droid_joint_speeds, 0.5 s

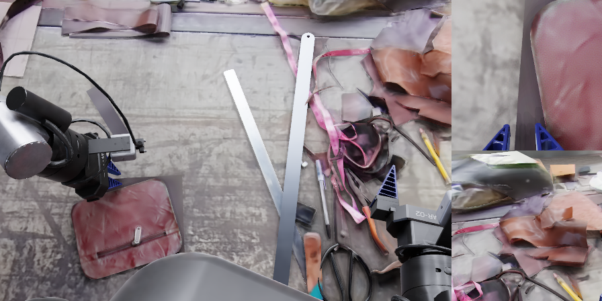R joints 11 -19 6 -135 -10 41 -82, 434 -215 200, 95 15 -29, 16 -99 0, 103. L joints 1 64 -15 -112 67 61 125, 286 295 20, 20 -32 -93, -85 -52 0, 20. Camera 129 1 861, 33 13 -94, 37 -93 0

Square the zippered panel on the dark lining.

[0.00, 0.00, 0.00, 0.00, 0.00, 0.00, 0.00, 0.00, 0.19, 0.11, 0.13, -0.38, -0.10, 0.08, -0.42, 0.41]
